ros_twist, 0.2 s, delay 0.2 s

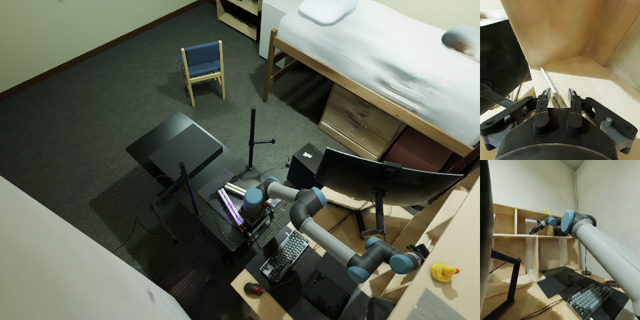R 874 210 517, 37 70 -60, 88 -47 0, 39. Camera 489 -639 1871, -38 40 -83, 73 69 0

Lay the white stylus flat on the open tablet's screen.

twist: {linear: {x: 0.001, y: 0.001, z: -0.008}, angular: {x: 0.00, y: 0.00, z: 0.00}}
gripper: {position: 0.039}
